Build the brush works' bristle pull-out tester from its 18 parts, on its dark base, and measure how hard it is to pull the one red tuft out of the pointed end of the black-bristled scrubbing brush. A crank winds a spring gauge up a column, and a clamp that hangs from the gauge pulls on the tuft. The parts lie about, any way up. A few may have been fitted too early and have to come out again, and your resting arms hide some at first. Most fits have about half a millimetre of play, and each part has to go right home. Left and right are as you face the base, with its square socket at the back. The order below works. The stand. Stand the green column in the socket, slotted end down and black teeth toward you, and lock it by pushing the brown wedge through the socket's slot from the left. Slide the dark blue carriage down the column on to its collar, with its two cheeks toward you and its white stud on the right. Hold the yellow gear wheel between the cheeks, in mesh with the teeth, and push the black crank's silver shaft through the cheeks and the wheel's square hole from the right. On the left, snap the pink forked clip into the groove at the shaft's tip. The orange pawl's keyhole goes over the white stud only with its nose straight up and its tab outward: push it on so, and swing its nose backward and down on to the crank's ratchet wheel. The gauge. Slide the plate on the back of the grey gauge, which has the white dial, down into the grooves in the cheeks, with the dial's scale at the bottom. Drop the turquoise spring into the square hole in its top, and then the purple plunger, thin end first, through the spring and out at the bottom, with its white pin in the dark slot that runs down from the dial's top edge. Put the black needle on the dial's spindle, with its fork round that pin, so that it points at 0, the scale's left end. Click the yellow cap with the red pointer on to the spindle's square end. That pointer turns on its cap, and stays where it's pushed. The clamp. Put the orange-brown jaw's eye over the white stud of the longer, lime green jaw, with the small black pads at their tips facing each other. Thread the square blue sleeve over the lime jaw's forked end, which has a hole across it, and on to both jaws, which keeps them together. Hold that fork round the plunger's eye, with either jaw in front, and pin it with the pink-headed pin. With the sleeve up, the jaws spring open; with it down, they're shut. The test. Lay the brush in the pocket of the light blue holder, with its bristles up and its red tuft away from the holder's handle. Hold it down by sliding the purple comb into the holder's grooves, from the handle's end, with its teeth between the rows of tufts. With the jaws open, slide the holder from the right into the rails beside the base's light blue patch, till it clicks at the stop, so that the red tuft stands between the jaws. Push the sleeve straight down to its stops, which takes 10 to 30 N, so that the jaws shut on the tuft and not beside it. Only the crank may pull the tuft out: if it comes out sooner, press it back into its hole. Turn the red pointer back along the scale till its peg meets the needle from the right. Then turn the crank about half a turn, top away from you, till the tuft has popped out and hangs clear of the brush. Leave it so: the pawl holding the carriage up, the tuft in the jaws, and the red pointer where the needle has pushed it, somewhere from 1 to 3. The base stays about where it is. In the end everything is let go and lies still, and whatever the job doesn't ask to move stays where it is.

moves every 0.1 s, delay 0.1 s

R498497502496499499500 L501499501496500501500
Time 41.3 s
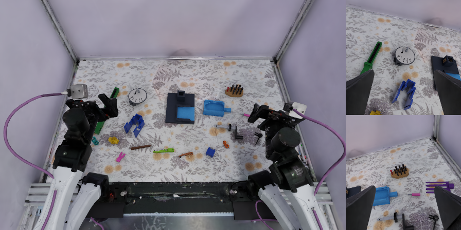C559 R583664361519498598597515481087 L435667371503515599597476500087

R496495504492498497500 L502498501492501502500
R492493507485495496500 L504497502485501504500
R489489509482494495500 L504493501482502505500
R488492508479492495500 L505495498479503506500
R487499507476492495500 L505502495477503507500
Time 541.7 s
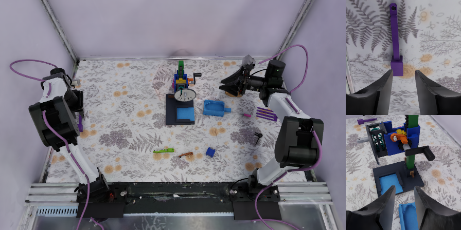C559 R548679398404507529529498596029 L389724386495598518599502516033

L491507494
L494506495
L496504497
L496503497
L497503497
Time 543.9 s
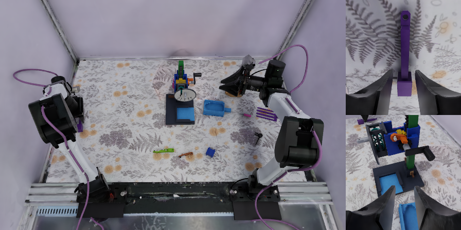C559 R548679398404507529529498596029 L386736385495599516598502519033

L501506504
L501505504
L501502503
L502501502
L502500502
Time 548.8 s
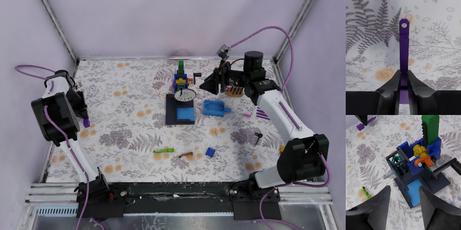C559 R527669391413528541548522585043 L397729387508599513594488532010

R489494495489518495500 L534472503503487486492
R485492491491519495500 L539470504502487485492
R486491493491522494500 L542469504502486483492
R482491493491526493500 L548466503500483481492
R478489491491527493500 L552464502499482479492
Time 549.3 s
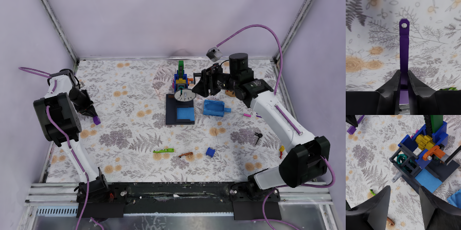C559 R519671387425543551565530570043 L409725388522597512584475547010

R479490495494530493500 L552463500497481478492
R480494499495533493500 L551463499495481478492
R476499503497535493500 L550463497493481478492
R473500504499536493500 L549462496492482478492
R471497505504536495500 L546462495492483478492
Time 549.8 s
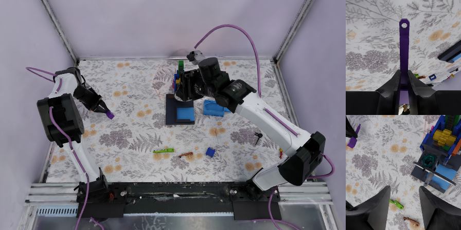C559 R505669381444554563582527550043 L425719388540591512565463566010

R471493505508535497500 L544462495492484479492
R481491507509530499500 L535466495493487483492
R481489506512527501500 L533468494493488484492
R478488504514526502500 L532469492492489484492
R476487501514524503500 L530470492492489484492
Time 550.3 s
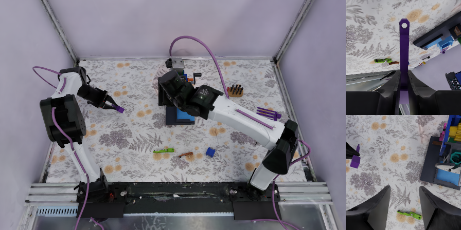C559 R490670378466552578594521527043 L437712388554584510546461580010

R468488497515521504500 L530469491491489484492
R469491496516521504500 L530469490490490484492
R472491496517521505500 L529470490490490484492
R470492499518520506500 L532468489488489483492
R470494501518518507500 L533465488485488481492
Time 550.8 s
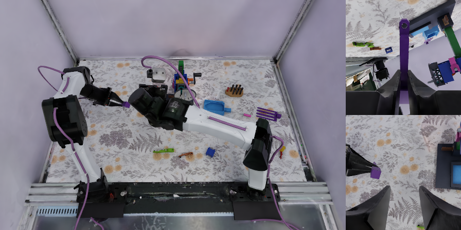C559 R475670374479540589597519514043 L446707388564577508530465589010

R481490506515515507500 L527469489489491484492
R490489512513512507500 L527468489487490483492
R497486517510510507500 L526468489486490483492
R499483515509508507500 L522470489488492485492
R500488512507507505500 L522469489488492485492
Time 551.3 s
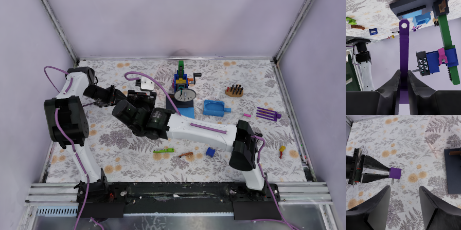C559 R467672374486529595597522508043 L454701386573568505515477596010

R502491510506506503500 L521470489488492486492
R503492508505506501500 L520470489488493486492
R504493508505506500500 L518473489490494488492
R504494507504506500500 L515475490491495489492
R504495506504505500500 L513476490492495489492
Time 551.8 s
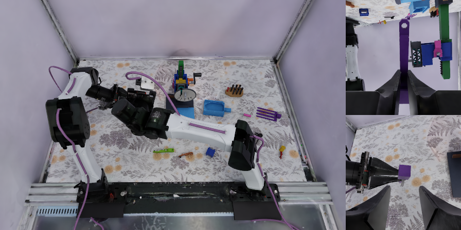C559 R466671375487526596597525506043 L459696386579561502506489599010

R503494504503503500500 L513475489492496489492
R502495502 L513476489493496490492
R501497501 L513476489493496490492
L512476489494496490492
L510478490495497491492
